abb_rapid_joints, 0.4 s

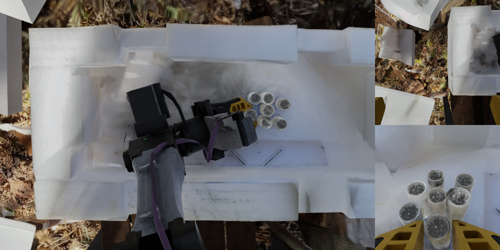R joints 17 134 65 -23 66 92, 375 -191 40, 26 -88 -41, -96 -28 -2, 21. L joints 14 77 98 -83 5 12, 275 200 389, 48 2 -88, 1 -100 -1, 93. Camera 442 -113 869, -10 3 -99, 0 -100 -3
T_ROB_R: MoveAbsJ [17.0,134.0,65.5,-22.7,66.2,92.4], vmax, fine, tool0;
T_ROB_R: g_MoveTo 20.6;
T_ROB_L: MoveAbsJ [13.6,77.3,98.5,-83.1,5.4,11.8], vmax, fine, tool0;
T_ROB_L: g_MoveTo 93.0;

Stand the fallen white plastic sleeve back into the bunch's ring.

T_ROB_R: MoveAbsJ [17.0,134.4,65.3,-22.9,65.9,92.3], vmax, fine, tool0;
T_ROB_R: g_MoveTo 9.4;
